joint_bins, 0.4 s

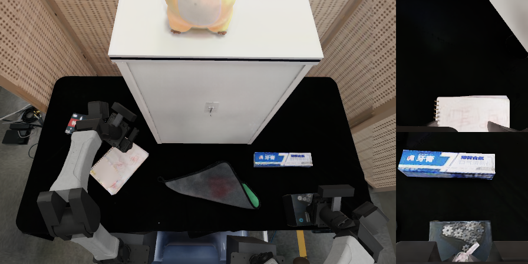R joints -50 73 56 -53 -28 -52, 198 -414 105, 55 6 -83, 11 -99 0, 17. L joints 10 113 91 -51 16 39, 407 305 67, 33 -22 -92, -52 -85 1, 74. Camera 149 -8 901, 37 1 -93, 7 -100 1

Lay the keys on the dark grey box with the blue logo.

128 128 128 128 128 128 209 126 133 131 131 125 124 223
